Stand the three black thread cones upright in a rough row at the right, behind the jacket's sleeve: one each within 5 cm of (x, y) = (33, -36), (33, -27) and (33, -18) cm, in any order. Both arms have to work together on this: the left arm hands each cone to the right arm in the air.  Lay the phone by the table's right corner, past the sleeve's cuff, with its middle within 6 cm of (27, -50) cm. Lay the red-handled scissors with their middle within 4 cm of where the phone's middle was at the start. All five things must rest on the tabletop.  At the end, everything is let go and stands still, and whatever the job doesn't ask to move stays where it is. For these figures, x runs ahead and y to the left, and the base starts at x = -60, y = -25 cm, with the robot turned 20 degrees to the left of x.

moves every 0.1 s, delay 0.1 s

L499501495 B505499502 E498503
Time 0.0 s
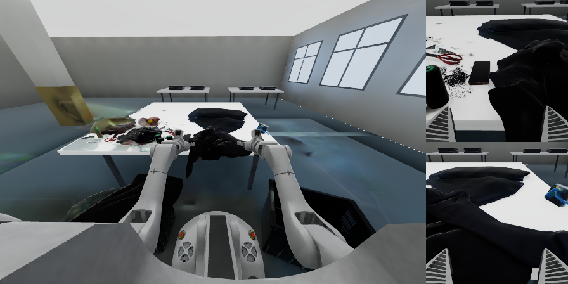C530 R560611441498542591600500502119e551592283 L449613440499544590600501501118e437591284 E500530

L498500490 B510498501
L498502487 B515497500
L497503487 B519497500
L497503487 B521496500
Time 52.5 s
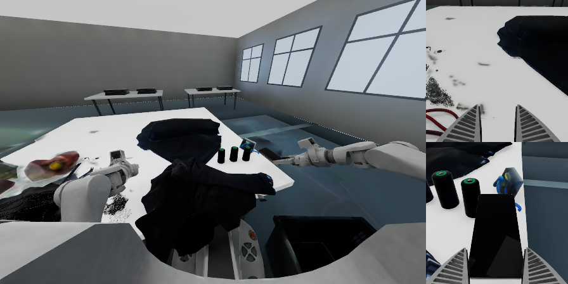C530 R599619389466563570590499544074e624560247 L380615373455552573586501552046e427599238 E500530

R498537514497505500490 L475509498499477494500e531503543
R500523514499503500490 L476508499500476494500
R501509510 L475508498500475495500
R500500506 L476508497499476495500
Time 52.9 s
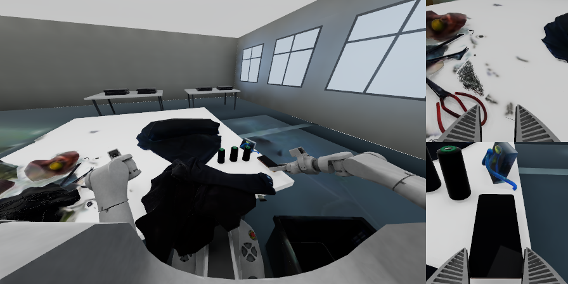C530 R599635393471567568592500539074e619568252 L370619371439557555566498575046e440601253 E500530

R501495504 L476508497499476495500
R501497502 L476507498499476495500
R501497502 L477506500499476496500
R501497502 L477505500500476496500e516472555
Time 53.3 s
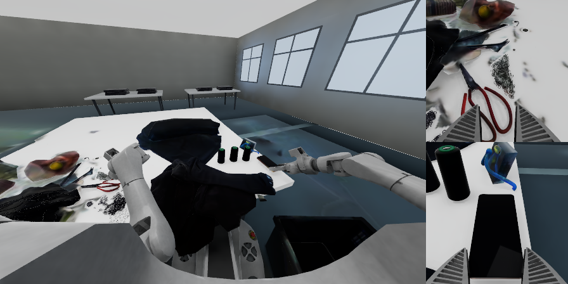C530 R599635394471567569592500538074e619569253 L357625367427563526531498595046e449595273 E500530

R501498502 L477505500500476496500e517464558
R500498501 L483504507501478495500
L487500510501483497500
L489496509501487498500
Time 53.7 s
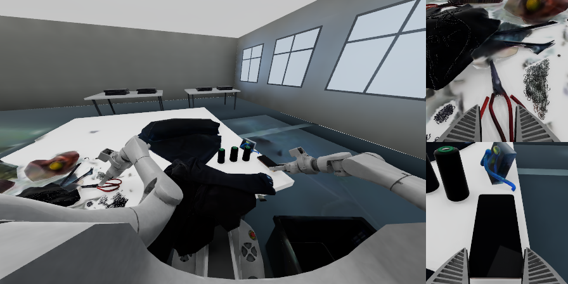C530 R599635394471567569592500538074e619569253 L347630363426567500501501600046e453584292 E500530

L494495507501493499500
L498492508
L499496502
L499499499
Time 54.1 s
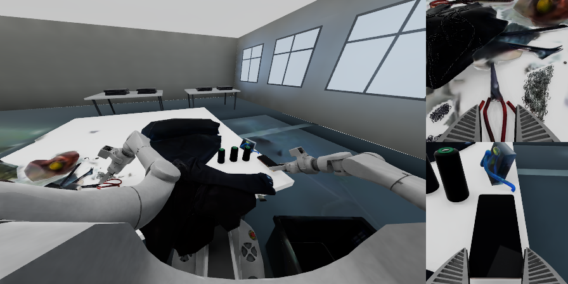C530 R599635394471566569592500538074e619569253 L344629365427568493490500599046e452576301 E500530

hold
L499499498
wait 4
R500506500 L490503498501498499500
R500512499499501500490 L480506496501497498500
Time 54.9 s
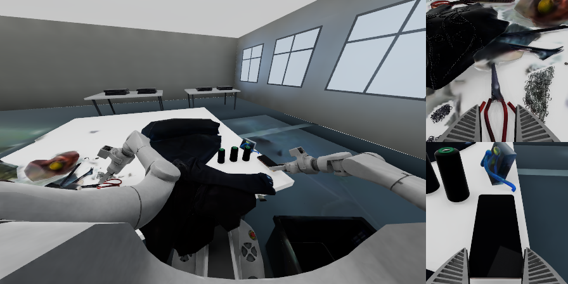C530 R599635394471566569592500538074e618569253 L343629364427568492489500599046e451575301 E500530

R501517498 L468508496501495498500
R502516498 L460510495501494497500e467481515
R502512499 L465511496501495497500e472481514
R501510499 L474505504502497499500
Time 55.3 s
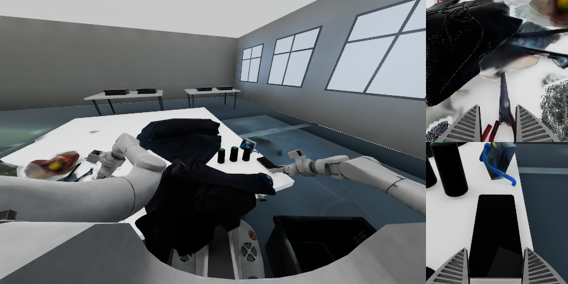C530 R599639394472567569593500538074e617571253 L331635360431571486481501598046e442572304 E500530

R500507499500500499519 L485509503
R500504500500500499519 L491513501
R500503499499500499518 L497513502e499495504
R501504498499500500505 L500511501e503494505
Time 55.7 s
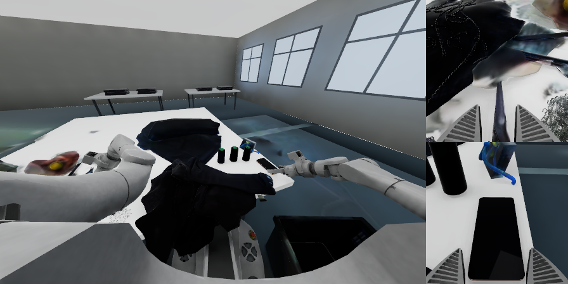C530 R599640394472566570593500537087e617572252 L325637361431571485479500598046e435569306 E500530

R501504498 L502502508502501500460
R501505497 L502503506501500499460
R503494492 L501503502500500499474
R506483487 L501502502500501500482e505494505
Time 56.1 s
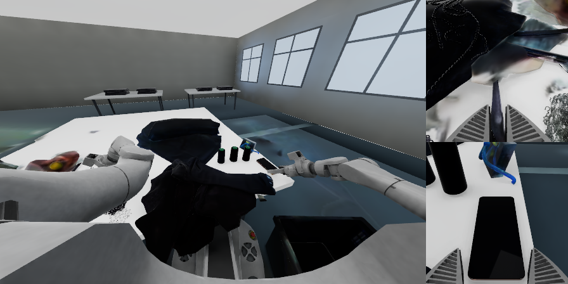C530 R599640394472566569593500537091e617571252 L325640361432572485479500598019e436568307 E500530

R509470478501500500500 L501502502500501500482e507494506
R511465470502499501500 L504500506502501499482
R509468465505498502500 L514494508
R505472463507498504500e496505451 L527492508
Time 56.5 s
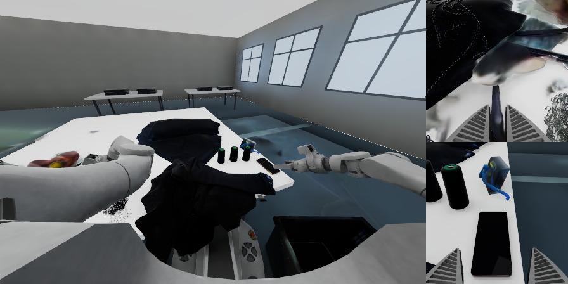C530 R603626389472563572593499537091e622564245 L325641361432572485479500598019e437566308 E500530

R501485467506498505500e491513459 L540491511500506501490
R501491475504500505500 L544487512500512502490
R501495488502500502500 L538492507500519503490e549531470
R500500495 L528495503501523504490e523555447
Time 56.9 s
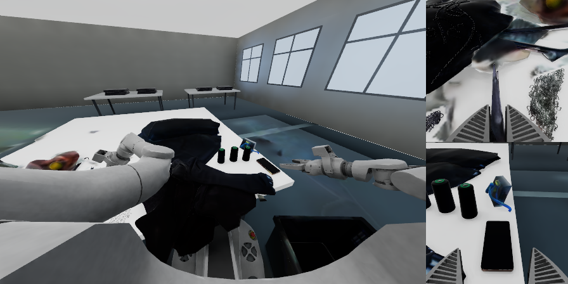C530 R605614378467553578592500539091e620566229 L338633366428569495490497599019e453570305 E500530

L522508490499523504490
L516513481497522505490
L514506486498522505490
L514503489499521504490
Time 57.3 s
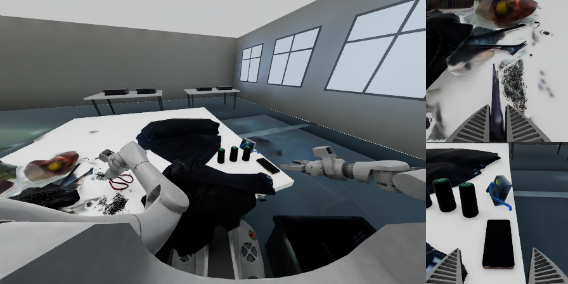C530 R605615378467553578592500539091e620566228 L348629369426563522525495597019e458588284 E500530

R500498500 L514500489499521504490e479530441
L513498489499522505490e469528437
L514501484497522505490
L521502485497522503490
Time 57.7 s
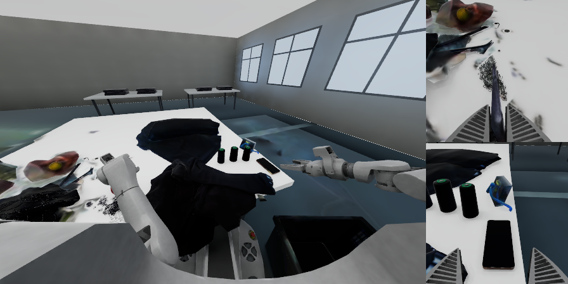C530 R605614378467553578592500539091e620566228 L355628369432559543551496586019e452598265 E500530

L530504485496523500490
L534505483495522499490
L540507482494522498490
L544508482493522497490e440488442
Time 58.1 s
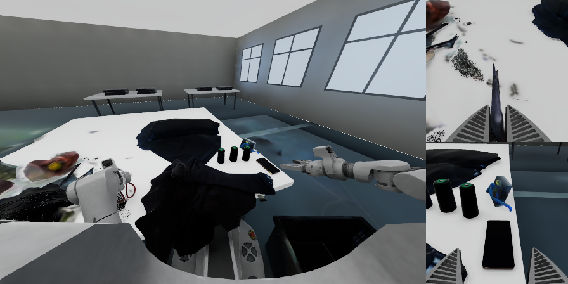C530 R605614378467553578592500539091e620566228 L371629365452562562579500561019e438601244 E500530

L544509481492521497490e416473446
L547508477490524497490e408462450
L545515476490523497490e419460455
L539519477491520498490e431459461
